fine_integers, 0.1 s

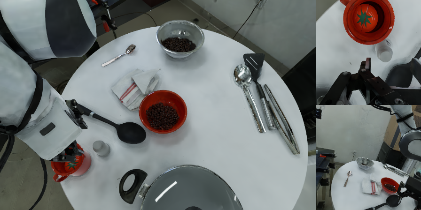R 587 -327 141, 2 1 -100, -70 71 -1, 60. Camera 812 -285 579, -30 34 -89, 75 67 0
58664,-32750,14096,-11779,28891,15,5989

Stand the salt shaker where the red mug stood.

58812,-32207,13289,-12144,28983,-11,6022
